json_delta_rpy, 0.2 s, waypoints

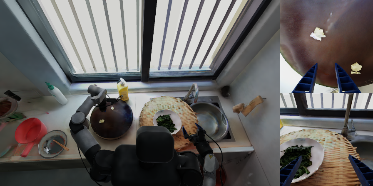R 313 -355 149, 93 24 -28, 25 -97 -1, 102. L 471 339 100, 0 1 -100, -97 -26 0, 37. Camera -99 30 1244, 55 1 -84, 2 -100 1

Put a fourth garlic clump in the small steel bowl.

{"right": {"position": {"x": -0.1, "y": 0.0, "z": -0.2}, "rotation": {"roll": -0.1, "pitch": 0.0, "yaw": 0.1}}, "left": {"position": {"x": 26.0, "y": -48.3, "z": -3.0}, "rotation": {"roll": -0.1, "pitch": 0.0, "yaw": -6.3}, "grip": 0.37}}
